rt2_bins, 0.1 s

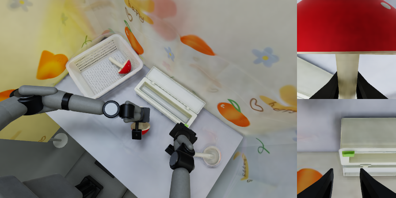R 525 -291 122, 59 -3 -81, 5 100 0, 35. L 455 -79 82, 14 -2 -99, -52 85 -9, 21. Camera 347 -201 897, 24 17 -96, 58 -82 0

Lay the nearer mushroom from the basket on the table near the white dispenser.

0 128 128 128 128 128 128 153 128 126 120 128 128 128 255
